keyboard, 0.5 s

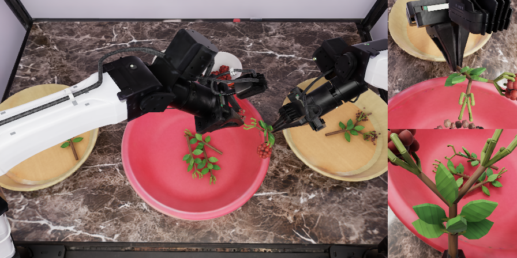R 187 583 285, -73 62 -27, -45 -15 88, 6. L 84 510 277, 75 66 5, 9 -3 -100, 30. Camera 706, -1 90 44, 100 1 0

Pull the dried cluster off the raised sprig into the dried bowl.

R> d1 f2 s1 k17 e15 l5 x6 L> a62 f28 w113 k8 q33 l1 x1
